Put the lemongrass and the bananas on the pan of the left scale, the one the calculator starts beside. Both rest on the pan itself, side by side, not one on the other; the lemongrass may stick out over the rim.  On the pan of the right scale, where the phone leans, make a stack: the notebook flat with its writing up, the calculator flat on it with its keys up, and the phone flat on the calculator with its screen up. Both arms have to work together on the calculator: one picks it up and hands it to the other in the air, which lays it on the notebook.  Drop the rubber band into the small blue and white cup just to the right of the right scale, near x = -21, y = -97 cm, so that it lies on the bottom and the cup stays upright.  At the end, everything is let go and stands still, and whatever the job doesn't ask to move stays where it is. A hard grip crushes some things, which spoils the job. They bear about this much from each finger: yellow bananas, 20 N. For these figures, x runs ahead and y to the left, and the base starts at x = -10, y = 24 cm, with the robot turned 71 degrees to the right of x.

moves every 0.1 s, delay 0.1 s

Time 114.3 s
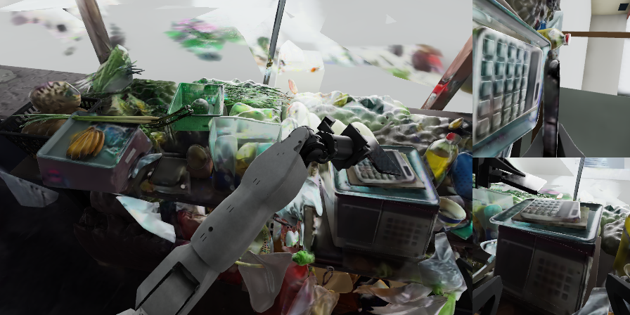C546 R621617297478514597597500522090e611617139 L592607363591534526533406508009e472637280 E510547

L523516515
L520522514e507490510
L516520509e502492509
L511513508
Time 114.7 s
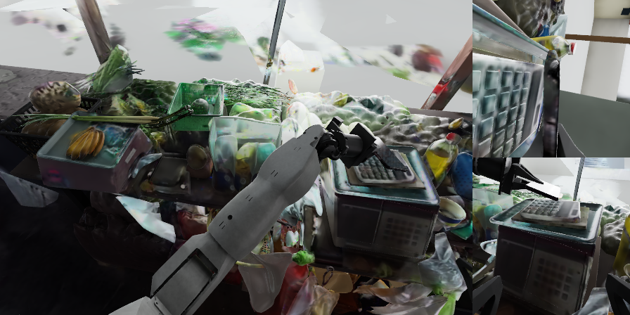C546 R621617297478514597597500522090e611617139 L601616368590535525534406510009e478633283 E510547

L504501506
L501500504
hold
hold
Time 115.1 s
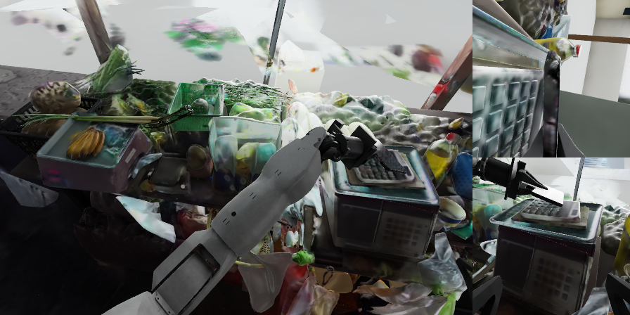C546 R621617297478514597597500522090e611617139 L601617369590535526534406510009e478632284 E510547

L502499500
L502499500
L502498499
L501498499
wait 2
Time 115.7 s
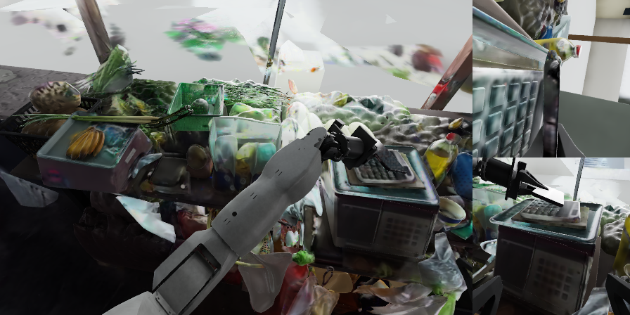C546 R621617297478514597597500522090e611617139 L602617369590535526534406510009e478632284 E510547

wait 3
L500501500
L500503500
L501504500499500503514
L502505500498500506500
L502503501498500507508
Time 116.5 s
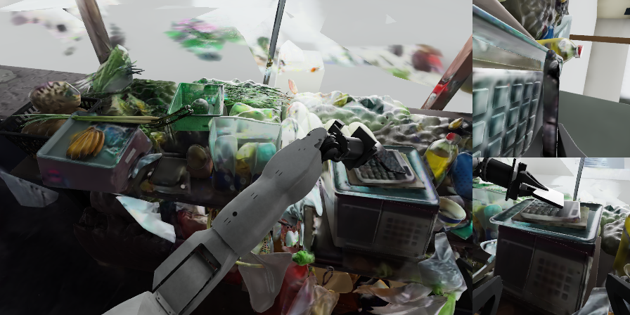C546 R621617297478514597597500522090e611617139 L601618370589539525537408510021e479632285 E510547

L503499501498500506500e500489512
L503501501498500506508e498489513
L501502502498500507509
L495503503498499506510
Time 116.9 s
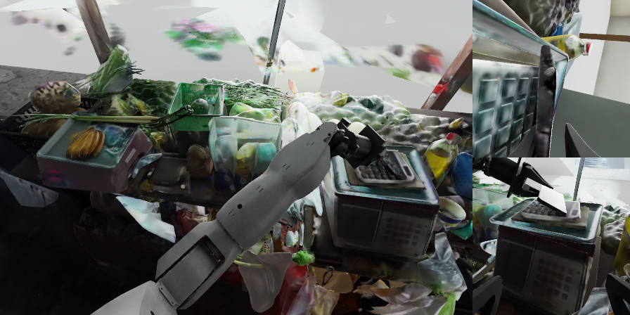C546 R621617297478514597597500522090e611617139 L604617369585546524545411511029e480629289 E510547

L492503502498499504506
L487503499498499503500
L483502497e482502501
L479501497e479503500
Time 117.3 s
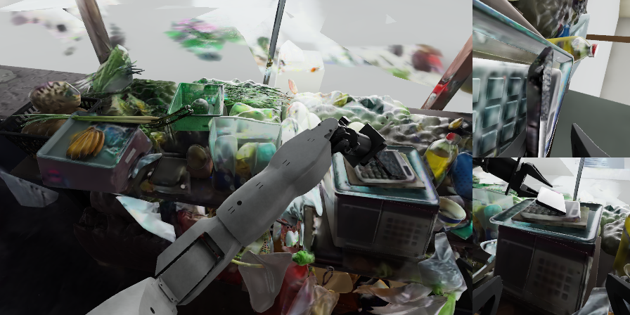C546 R621617297478514597597500522090e611617139 L602616368584548524546412513033e478629289 E510547

L477503499
L477501497500500500500
L476498495
L468490493501500496500
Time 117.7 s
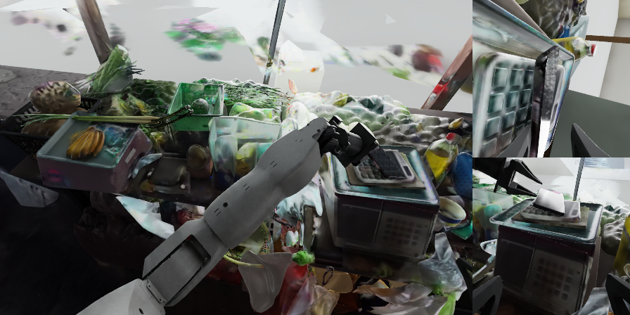C546 R621617297478514597597500522090e611617139 L594614366585546524545411512033e470631289 E510547

L461484492501499494500
L456482490501499493500
L456482489502500493500
L465487490502500495500
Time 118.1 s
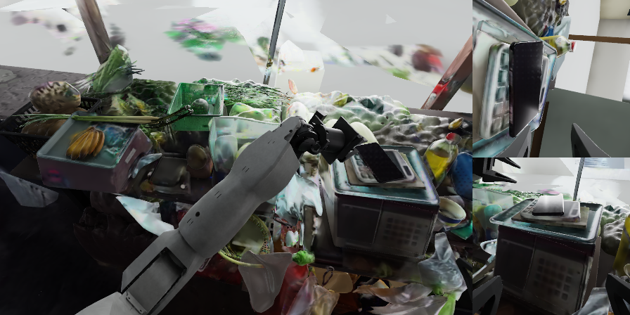C546 R621617297478514597597500522090e611617139 L580603363590534526533406509033e461635285 E510547

L473492492501500497500e484508486
L485499496e494505490
L495504496
L500506497
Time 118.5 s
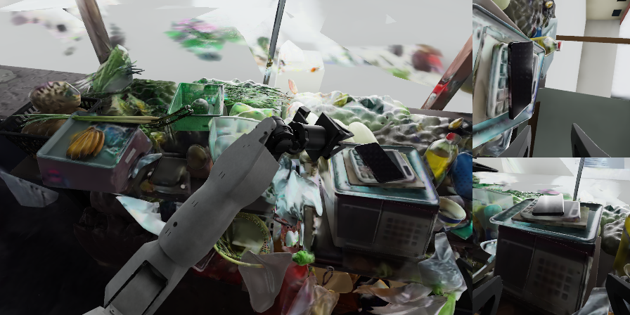C546 R621617297478514597597500522090e611617139 L572600362591530527529405507033e455637281 E510547

L500505498
L500505499
L500505499
L500503499
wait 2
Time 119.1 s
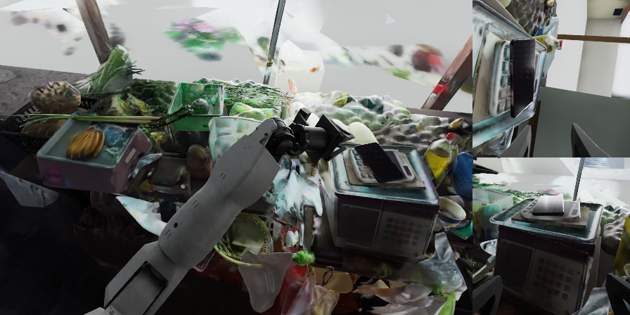C546 R621617297478514597597500522090e611617139 L572601361591530527530405507033e455637281 E510547

hold
hold
hold
hold
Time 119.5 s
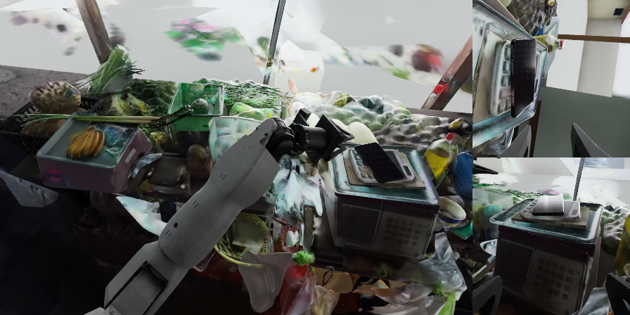C546 R621617297478514597597500522090e611617139 L572601361591531527530405507033e455637281 E510547

hold
hold
hold
hold
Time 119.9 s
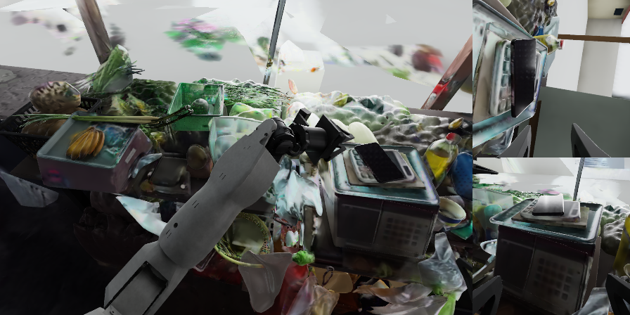C546 R621617297478514597597500522090e611617139 L572601361591531527530405507033e455637281 E510547

hold
hold
hold
hold
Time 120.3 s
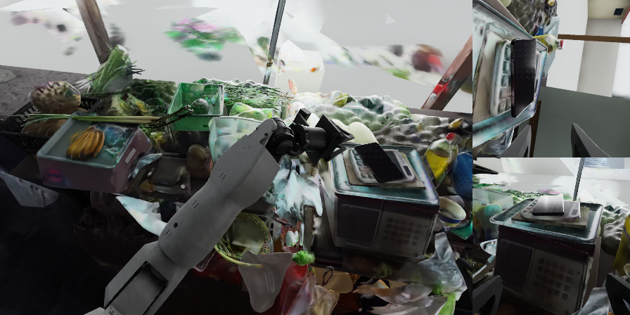C546 R621617297478514597597500522090e611617139 L572601361591531527530405507033e455637281 E510547

done
